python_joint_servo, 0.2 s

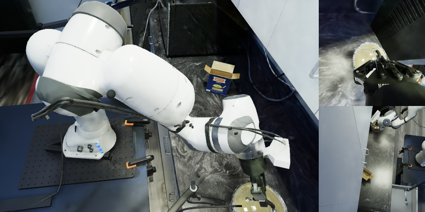R joints -83 33 56 -123 -100 135 -109, 538 -367 150, 25 -60 -76, -54 -74 41, 14. Camera 189 -567 869, 8 66 -75, 99 -13 0
arm.servo_j([-1.449, 0.570, 0.977, -2.152, -1.737, 2.364, -1.898])
arm.gripper.move(0.014)

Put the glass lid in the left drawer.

arm.servo_j([-1.518, 0.431, 1.102, -2.204, -1.603, 2.386, -1.950])
arm.gripper.move(0.000)
